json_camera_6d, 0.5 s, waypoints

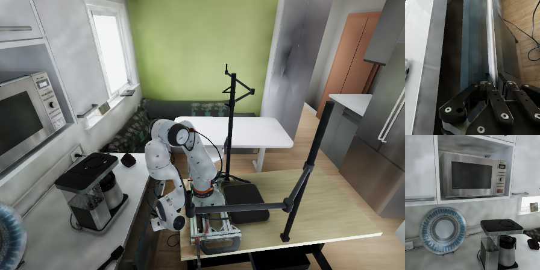R -291 508 1222, -52 23 82, 75 57 32, 17. Camera 976, 0 -87 -50
{"arm": {"position": [-0.291, 0.508, 1.222], "rotation": [0.399, -0.786, 0.472, 0.754, 0.574, 0.319], "gripper": 0.017}}

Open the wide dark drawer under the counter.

{"arm": {"position": [-0.206, 0.506, 1.220], "rotation": [0.293, -0.843, 0.451, 0.873, 0.428, 0.235], "gripper": 0.000}}
